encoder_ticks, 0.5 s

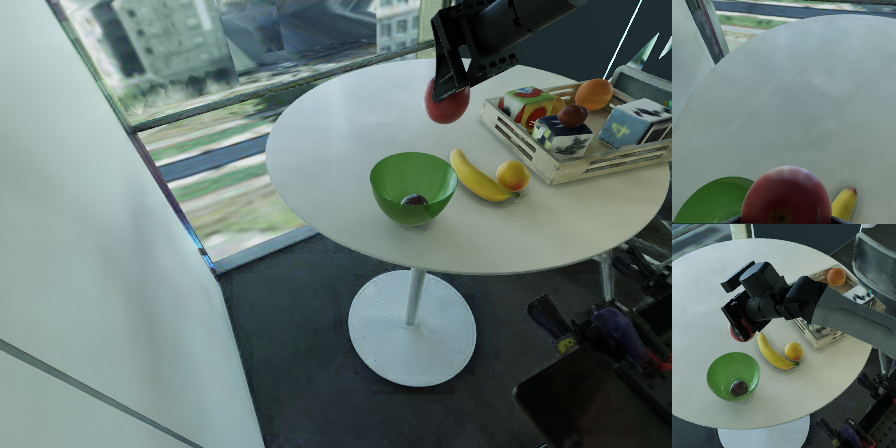R joints 19 125 132 -46 7 8, 541 171 213, 77 13 -63, 15 -99 -3, 67. Camera 146 542 457, 66 -24 -72, -43 -90 -9
2265,3467,3544,1522,2129,2137,67

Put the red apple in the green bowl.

2327,3536,3634,1508,2058,2052,64
